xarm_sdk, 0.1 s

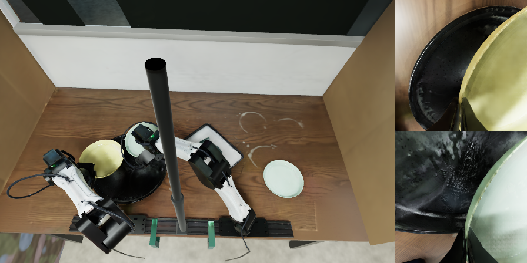R 323 141 64, 38 14 -92, 56 76 34, 4. L 155 361 133, 32 -3 -95, 94 -6 33, 3. Camera -168 -39 987, 55 -1 -84, 2 -100 3
right.set_servo_cartesian([322.5, 141.4, 64.4, 159.6, 12.0, 139.0])
right.set_gripper_position(33)
left.set_servo_cartesian([154.6, 361.1, 132.7, 161.0, 0.7, 86.2])
left.set_gripper_position(28)

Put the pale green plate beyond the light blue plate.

right.set_servo_cartesian([336.8, 90.7, 103.4, 155.3, 9.9, 126.7])
right.set_gripper_position(0)
left.set_servo_cartesian([154.5, 361.1, 132.5, 160.9, 0.8, 86.2])
left.set_gripper_position(0)
